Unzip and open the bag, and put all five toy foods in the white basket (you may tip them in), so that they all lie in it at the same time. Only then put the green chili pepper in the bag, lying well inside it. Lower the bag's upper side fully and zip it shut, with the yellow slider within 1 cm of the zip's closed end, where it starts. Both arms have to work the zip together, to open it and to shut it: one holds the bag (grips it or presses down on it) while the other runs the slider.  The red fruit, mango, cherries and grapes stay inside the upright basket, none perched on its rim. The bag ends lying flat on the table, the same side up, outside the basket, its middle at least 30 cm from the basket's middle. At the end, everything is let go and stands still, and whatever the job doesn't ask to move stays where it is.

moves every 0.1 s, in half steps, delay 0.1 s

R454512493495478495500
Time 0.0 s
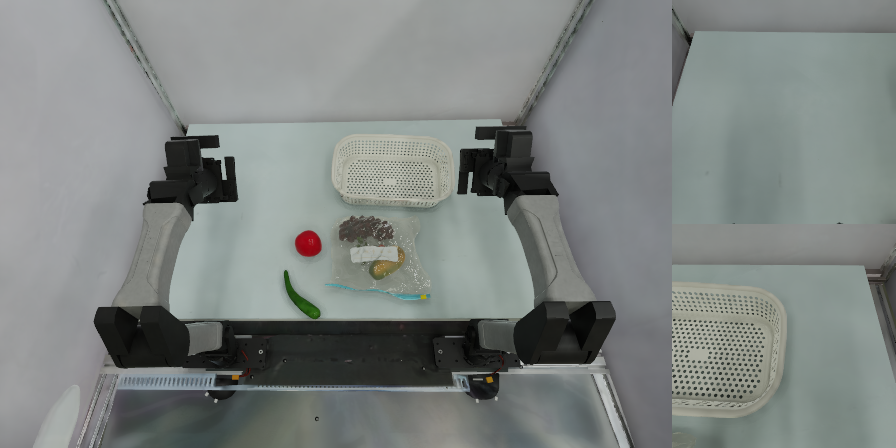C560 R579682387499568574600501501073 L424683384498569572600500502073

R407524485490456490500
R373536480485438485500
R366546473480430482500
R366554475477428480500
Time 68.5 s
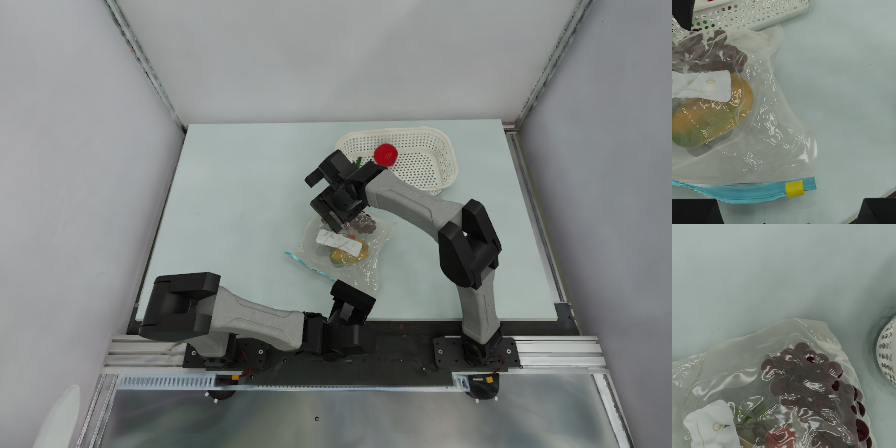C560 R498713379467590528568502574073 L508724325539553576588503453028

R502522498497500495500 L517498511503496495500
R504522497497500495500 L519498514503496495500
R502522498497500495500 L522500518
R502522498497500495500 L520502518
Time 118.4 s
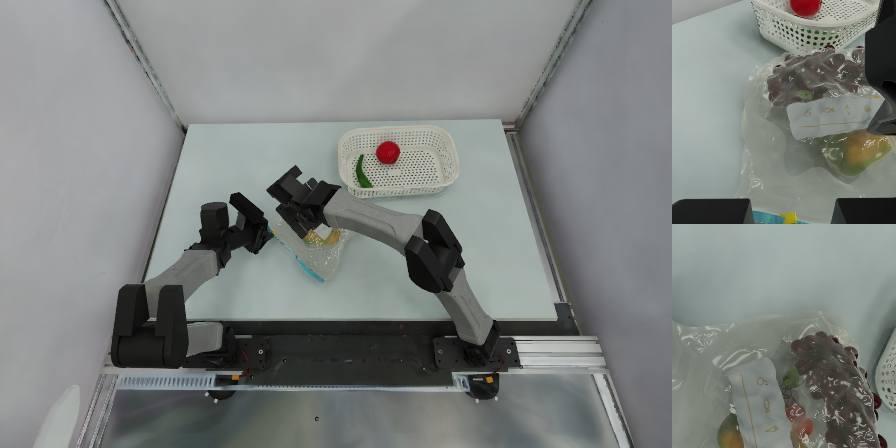C560 R480712381481581556576476561072 L449721376557553563574498433011

R507526496491498498500 L487502527501508496490
R507526496491500498500 L489502525499508496490
R507526496491498498500 L492500522499508496490
R507526496491498498500 L496502519499508496490
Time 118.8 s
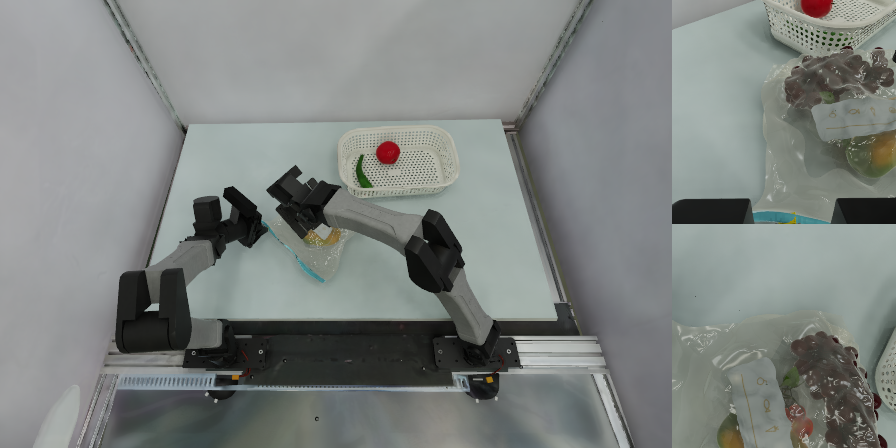C560 R480712381481581556576476561072 L445721380557553563574498433011

R507526496491498498500 L502502512501508496490
R507526496491498496500 L504502511501508496490
R507526494491498496500 L502502512501506496490
R507526496491498498500 L499502515499506496490
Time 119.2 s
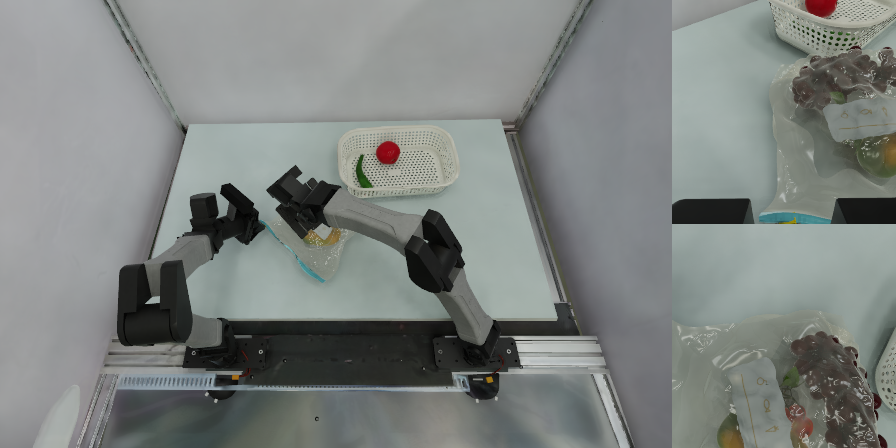C560 R480712381481581556576476561072 L443721382558552563574499433011

R507526496491500498500 L499502516499506496490
R507526496491500498500 L503502514499506496490
R507526496491498498500 L506502509501506496490
R507526496491500498500 L509502504501506496490
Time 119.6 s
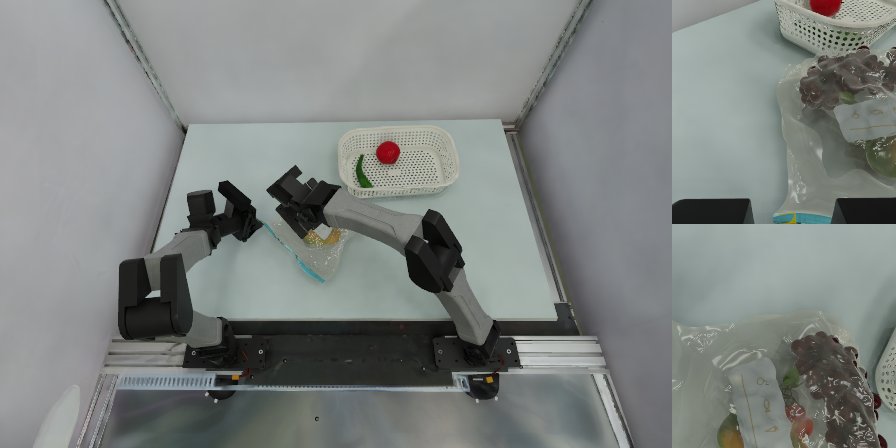C560 R480712381481581556576476561072 L441721384558553562574498433011

R507526496491500498500 L511502504501506496490
R507526496491498498500 L511502504499506496490
R507526496491500498500 L509502504499506496490
R507526496491500498500 L509502504
R507526496491500498500 L509502502
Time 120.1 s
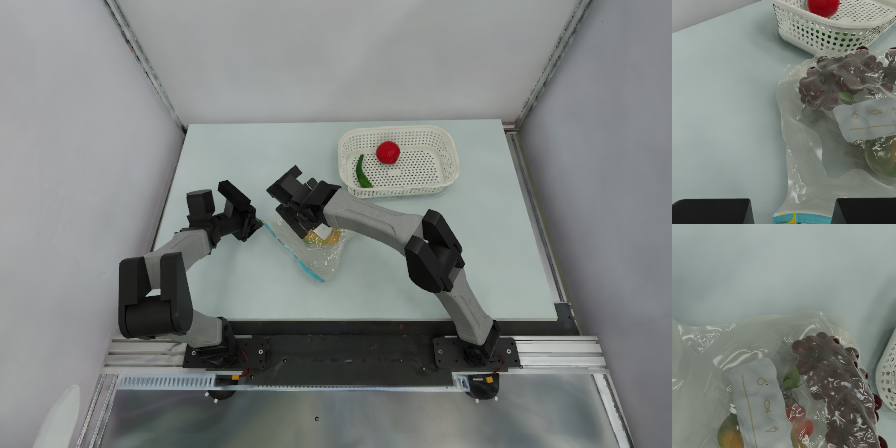C560 R480712381481581556576476561072 L442721384559552561573498431011

R509526496493500497500 L509502502
R507526496491500498500 L508502500
R509526496491500496500 L506502501
R509526496491500498500 L504502501
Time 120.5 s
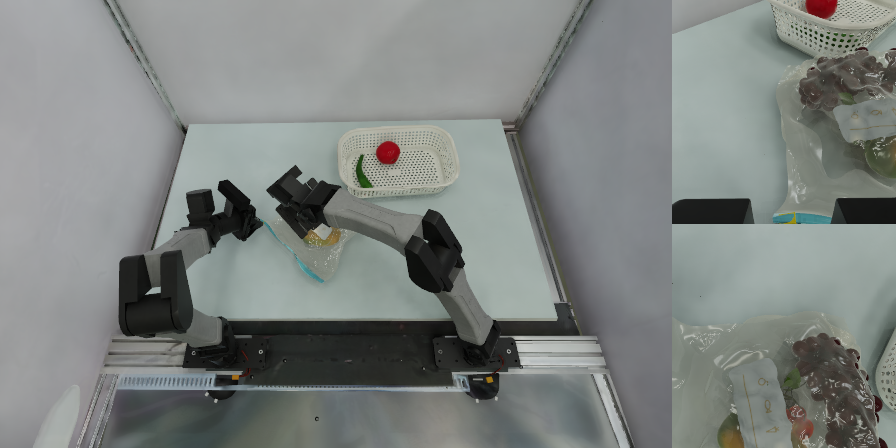C560 R480712381481581556576476561072 L442721385560552561572498431011

R507526496493500497500 L504502499
R507526496491500498500 L504502499
R509526496491500496500
R507526496491498498500 L504502499
R507526496493500497500
R509526496491500498500
R509526496491500496500
R509526496491498496500
R507526496493498497500
R507526496493500497500 L504502499500498500516
R509526496491500496500 L504502499500498500516
R509528496491498496500 L502502498500498498515
R507526496491498498500 L509502492
R507526496491500498500 L509500492
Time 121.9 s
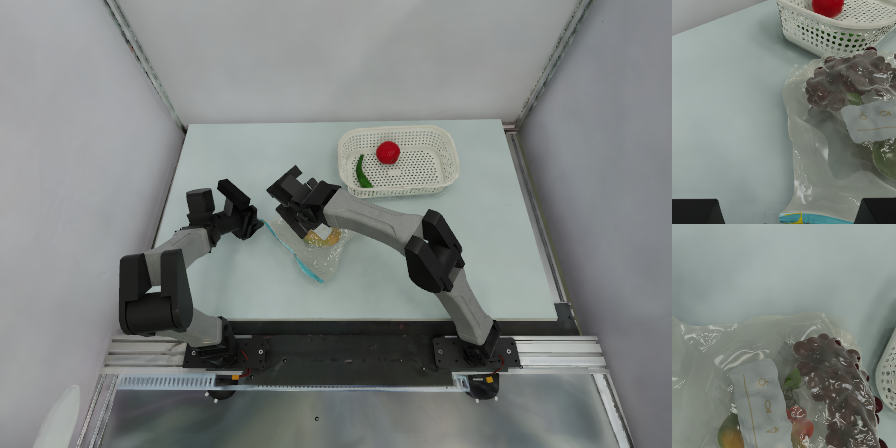C560 R480712381481581556576476561072 L441721385558552562574499433027

R507526496491500498500 L509500492
R507526496491500498500 L507500492
R507526496491500498500 L507500492
R507526496491500498500 L507500492
R507526496491500498500 L507500492
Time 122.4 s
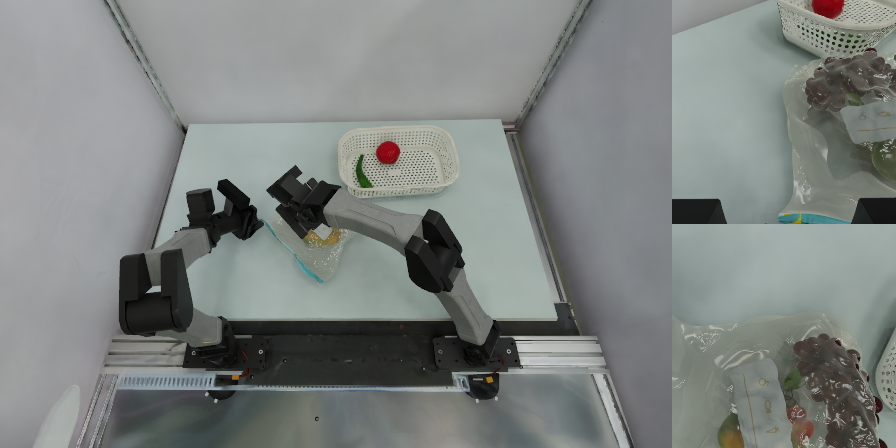C560 R480712381481581556576476561072 L441721385558552563574498433026

R506514499491500498500 L492492479
R502504500491500498500 L476484464
R500486500493498497500 L477478458492500491500
R498468500494498499500 L473462477493494487500
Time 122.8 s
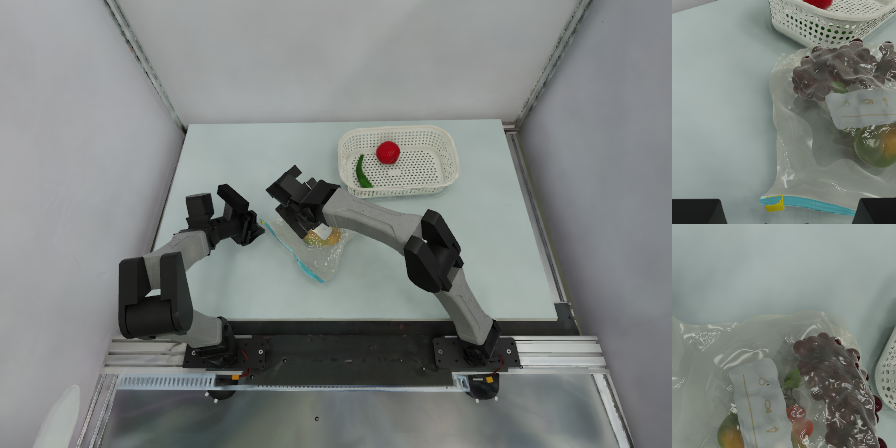C560 R480712380483582555575475561072 L441723379561554558573491432026

R498440500 L485458489482488475495
R495414503499500506500 L493456495475482467495
R511412492500500508500 L499450506469476460495
R507394492508500519500 L502454508464472456500
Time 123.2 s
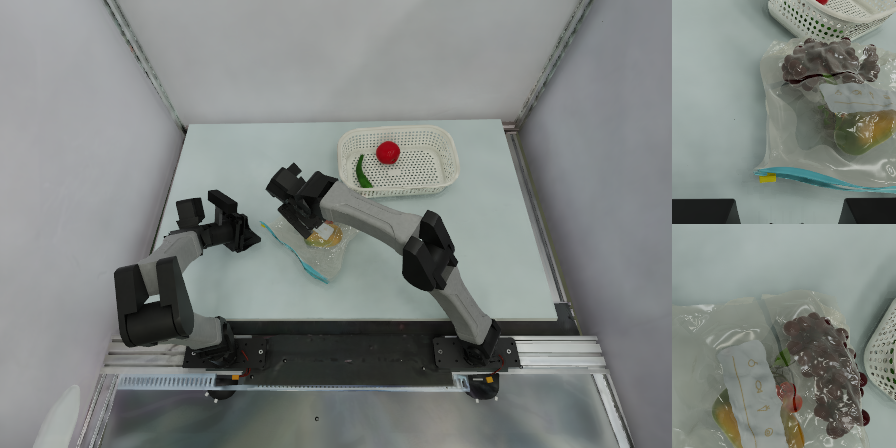C560 R485709377492587548572472563072 L441721372567554552573466441020

R523390485505514532496 L504462501458472454494
R541386479501526543500 L504464499455472452500
R545390482493546555487 L504464501455472452495
R543396491489560564493 L504462501455472452500
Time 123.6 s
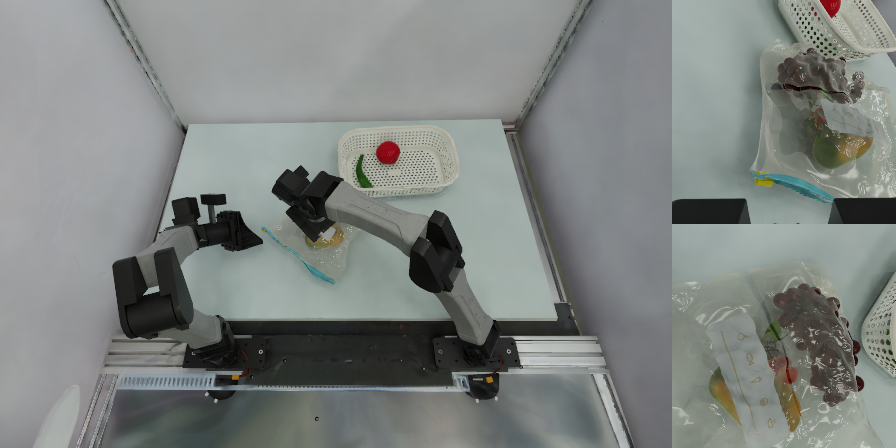C560 R492706371493590543577477560063 L444720368573550546567434465012

R545406499485570566486 L504464499453472453500
R546418494483574567500 L504464499453470453500
R539420492483574567485 L504466499451470453500
R533418491486574568495 L505470493449472451500
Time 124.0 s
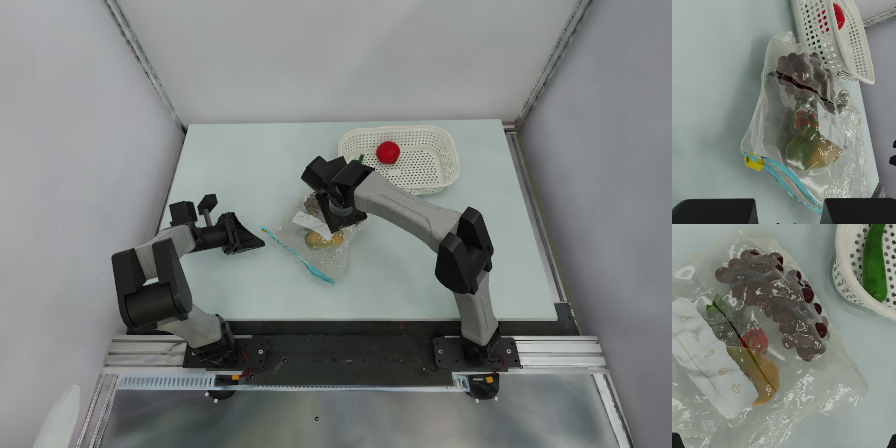C560 R502705369492593535594495535044 L446718366578544544553416489009

R529414494488574568485 L507478486447472450495
R532414495488574568500 L507482484447472450495
R532416495487574566485 L503482493462478465500
R532420497487574566495 L495484503477486480500
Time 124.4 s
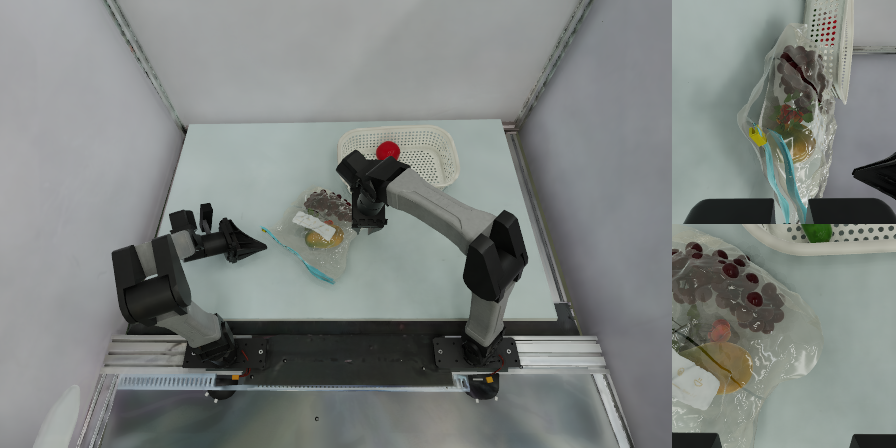C560 R514704365485595526598518492026 L449716362583535543527406522000

R532422497487572564485 L490486512492492491500
R532422497487572562500 L486492513500494498500
R533420499488572562485 L486494513
R531420502490572561500 L484496513503494504500
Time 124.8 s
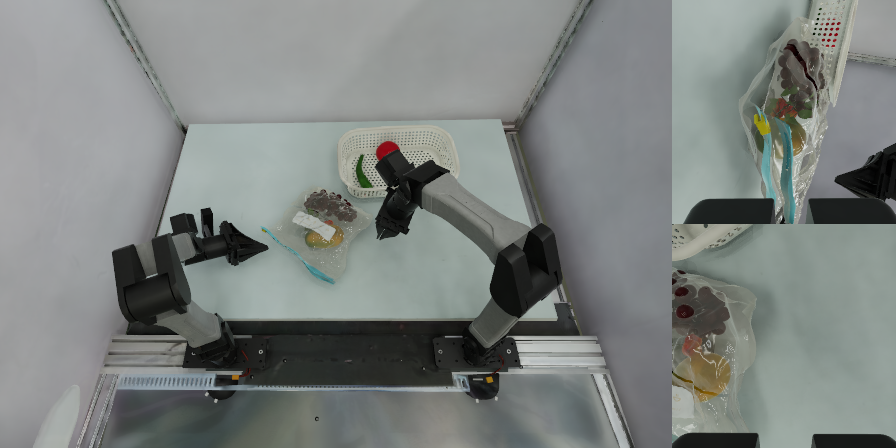C560 R524704362475595519583531454001 L449715361584533543522407528000

R514422507498552549500 L488496513
R495424513508530537500 L492496512
R483428518516516527500 L494496509
R488432521519510523500 L494496509
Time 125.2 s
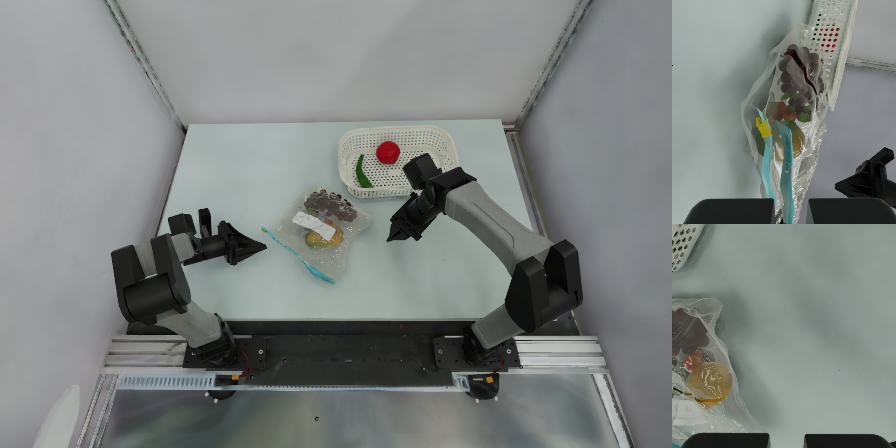C560 R527702360468593516568535436000 L449714362584533544522407528000

R490434522523508520500 L494498509
R493434524522508518500 L495498507
R495442517519506514500 L499500504
R497456513514504509500 L498500502
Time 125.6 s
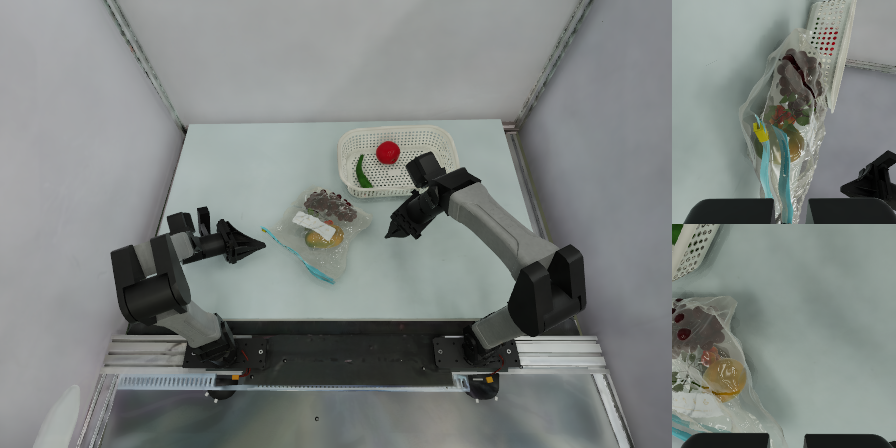C560 R526698361463590521564542435000 L448714363583533545523407527000

R496470511511502506500
R498480511507502503500
R498484509
R499490506
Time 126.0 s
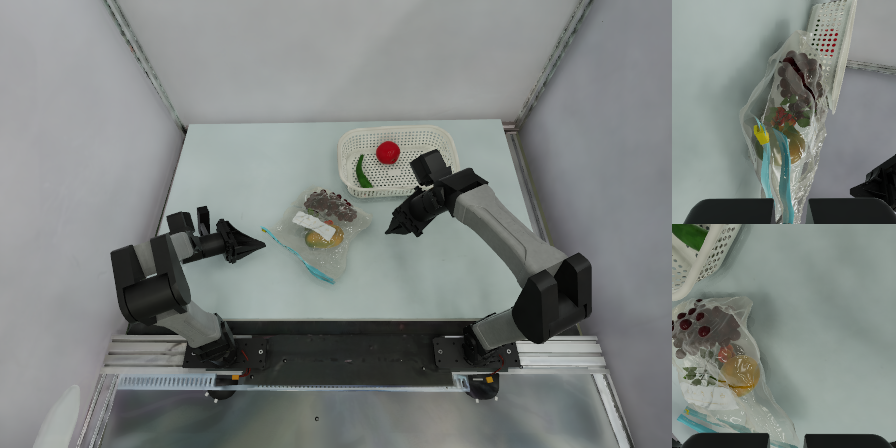C560 R526695362461589525562545436000 L448714363583534545523407527000

R500496502
R500498502
hold
L518506498500494500500
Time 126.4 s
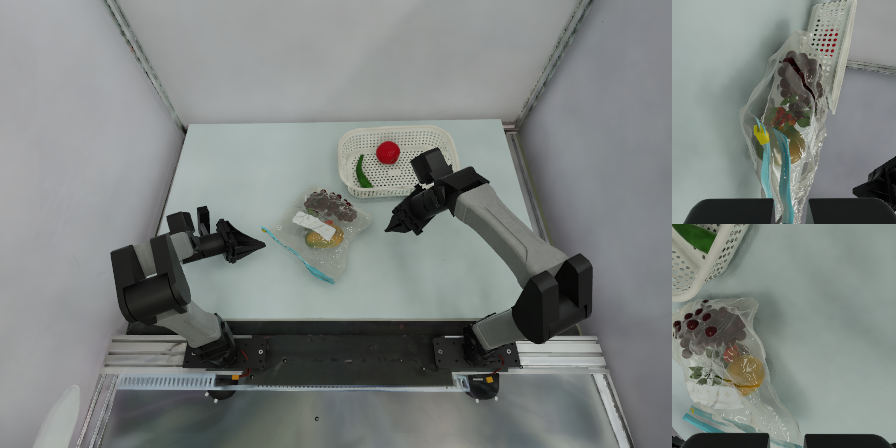C560 R526694363461588526562546436000 L448714363583534545523407527000

L536514496500488500500
L552520485489482494500
L564530472470480486500
L552528487466482485500
